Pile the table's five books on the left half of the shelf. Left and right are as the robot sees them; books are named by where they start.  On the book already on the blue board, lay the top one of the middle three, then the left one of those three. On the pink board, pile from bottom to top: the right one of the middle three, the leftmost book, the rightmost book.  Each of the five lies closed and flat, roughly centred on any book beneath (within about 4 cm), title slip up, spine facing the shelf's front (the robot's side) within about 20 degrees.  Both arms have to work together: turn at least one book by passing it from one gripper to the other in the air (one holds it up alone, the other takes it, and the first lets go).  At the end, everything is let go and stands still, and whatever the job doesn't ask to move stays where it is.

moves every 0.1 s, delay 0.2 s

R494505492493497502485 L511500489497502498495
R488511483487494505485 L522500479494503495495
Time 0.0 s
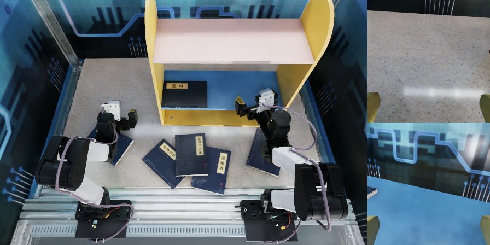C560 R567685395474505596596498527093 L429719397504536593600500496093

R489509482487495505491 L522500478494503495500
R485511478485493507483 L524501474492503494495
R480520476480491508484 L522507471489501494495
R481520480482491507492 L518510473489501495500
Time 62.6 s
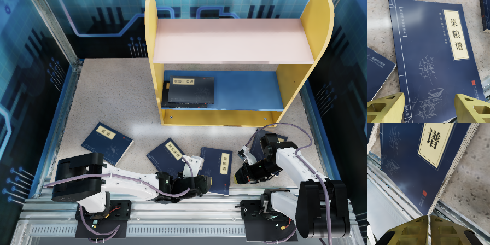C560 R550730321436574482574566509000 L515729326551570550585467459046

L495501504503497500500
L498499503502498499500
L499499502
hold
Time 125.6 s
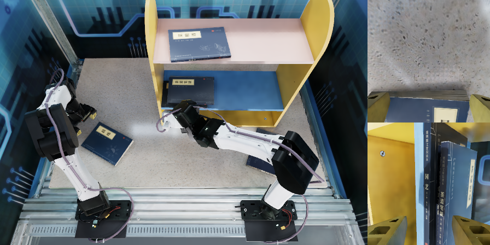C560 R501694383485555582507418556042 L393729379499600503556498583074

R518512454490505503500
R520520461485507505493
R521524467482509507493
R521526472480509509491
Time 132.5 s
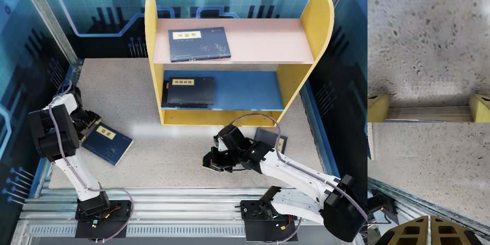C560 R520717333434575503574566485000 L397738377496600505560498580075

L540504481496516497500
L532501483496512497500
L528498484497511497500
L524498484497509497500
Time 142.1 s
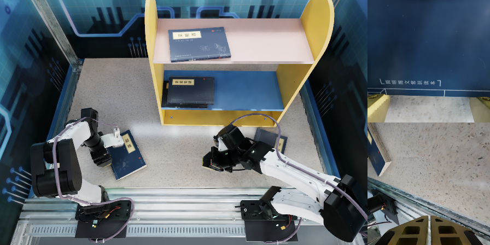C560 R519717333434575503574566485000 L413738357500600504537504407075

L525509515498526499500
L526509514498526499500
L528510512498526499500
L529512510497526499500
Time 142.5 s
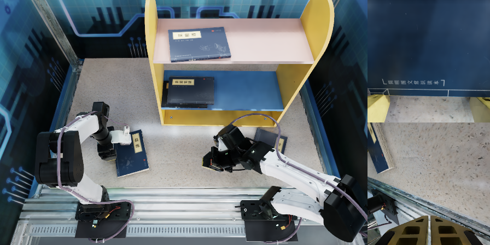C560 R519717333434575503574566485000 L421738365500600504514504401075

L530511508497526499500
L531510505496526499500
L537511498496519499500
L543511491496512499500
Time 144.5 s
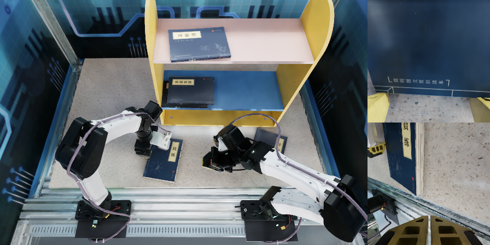C560 R519717333434575503574566485000 L463738368503600506475506403075

L508512490495499501500
L505512490495499501500
L503512490495499501500
L502511491495499501500
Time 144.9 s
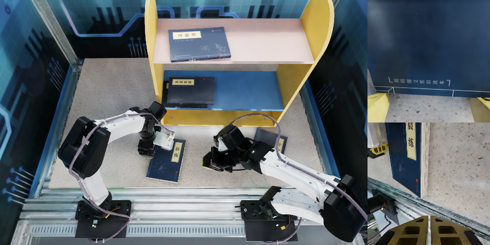C560 R519717333434575503574566485000 L465738367503600505475506403075

L502511491495499501500
L500500500500500500500
hold
hold
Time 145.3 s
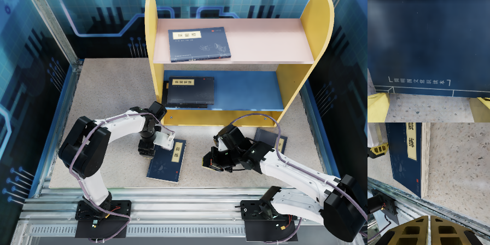C560 R519717333434575503574566485000 L466738367503600505476505403075

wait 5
R495502499500499500500 L497489498500497498500
R490504498 L494478496501493497500
R486505497500497500500 L493475492502487494500
R484505496500497500500 L493476486502482493500
R482504495500496500500 L491486480500478493494
R481503496501496501500 L490495476498475493494
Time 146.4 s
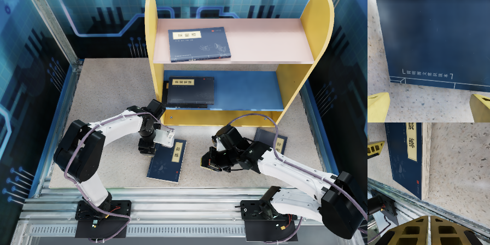C560 R518718333434575503574566485000 L467732368508599510481511402075

R481502497501497501500 L492498478499474492494
R480500498502497502500 L496496482501474491500
R480499498502497502500 L498494486503473490500
R479499498502497502500 L500493488504473489500
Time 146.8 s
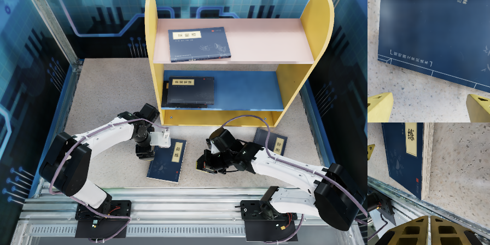C560 R514721331435576500575565487000 L464730361513598512503511401068

R479499498501497502500 L502494487504474489494
R478500498501497502500 L502494488504474488494
R479500498501497502500 L502494489503474488494
R479500497501496502500 L502494489503474487500
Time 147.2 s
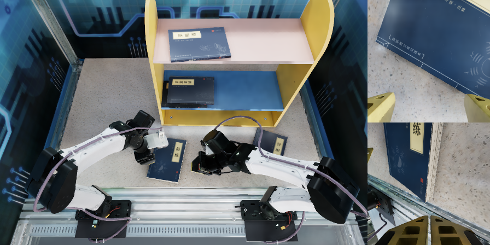C560 R509722331435576498576565490000 L462727355519596519528513405063

R480500498501497502500 L502494489501474486500
R481500498501497502500 L502494489500475485500
R484502498501498502500 L502494490498475484495
R487503498501498502500 L502494489498476483495
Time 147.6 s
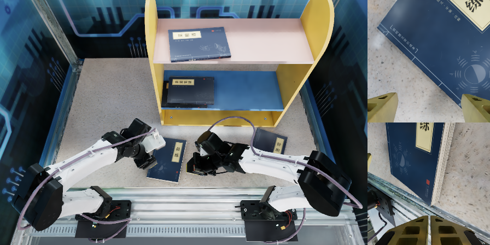C560 R505724330435576496576565492000 L462726350526593526551510414059

R490504498 L503494489497477483494
R493506498 L503494489497478483500
R495508497 L504494489497478483500
R497511496 L503495489497477483500
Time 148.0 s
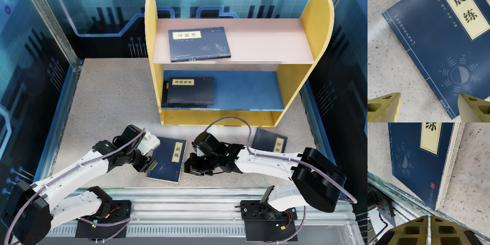C560 R502725330434575496575566493000 L462724345534589530569498427052

R499514495 L503494489497477482495
R500516493 L503494490498477482495
R501517493 L502498493498478483495
R501517493 L502502495498480485500
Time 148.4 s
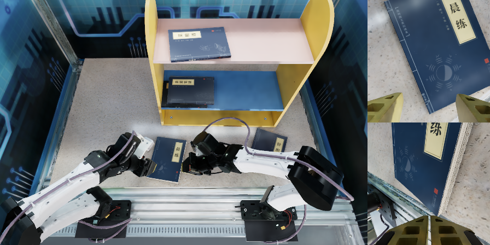C560 R501726331432574497574567493000 L463723339542584535580484442048

R501514493 L500507501499484490500
R501511493 L500508505501488494500
R500508493 L499507509503491497500
R501508493 L500506510504493497500
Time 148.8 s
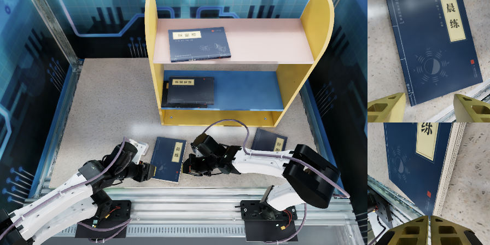C560 R501729331432574497574567493000 L464724334548579537584470455044

R502507494 L500506510505494498500
R502505497 L500507509505495498500
R501502499 L500504509505495499500
L499501510505496499500
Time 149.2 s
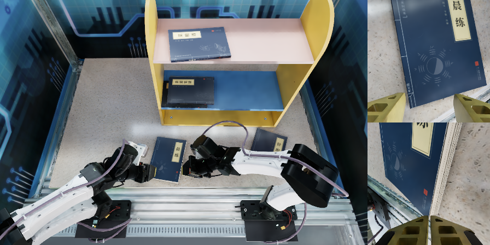C560 R501730330433574496574567494000 L464727334549579537585467459044

L500498510505496499500
L499498510505496499500
L499499509505496499500
L498499509505497500500
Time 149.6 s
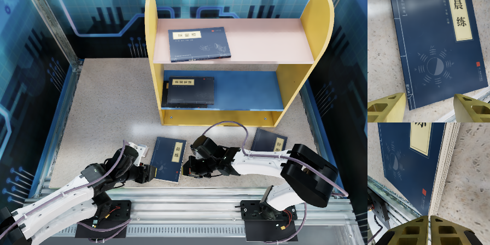C560 R501730330433574495574567494000 L464728334549579538585467459044

L498500508504497500500
L499499506503498500500
L499499504
hold
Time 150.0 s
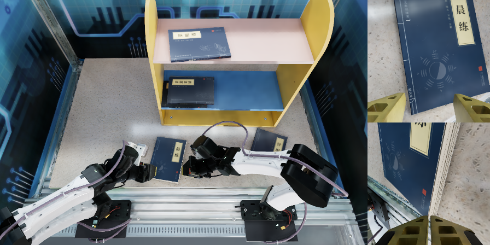C560 R501730330433574495574567494000 L464728335548577541586468460044

hold
hold
hold
hold
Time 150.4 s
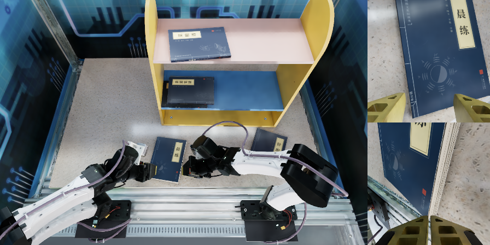C560 R501730330433574495574567494000 L464728336548577542586468460044

R500508499 L500508499
R499515499 L500516499
R498518500 L501520499
R496515502 L502517501
R493508504503500503500 L504512503
R492506504503500503500 L504509504
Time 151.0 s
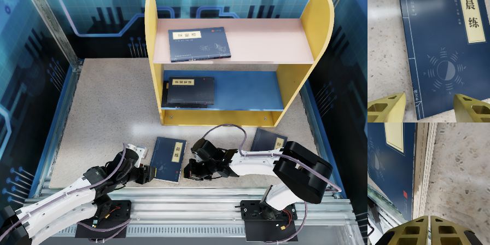C560 R502736328436576494576564493000 L463733335547577542586468461044

R493504504503500503500 L503507503
R495504504502501503500 L502507502501500499500
R497506503 L503506500500500500500
R499508502 L505505499499501500500
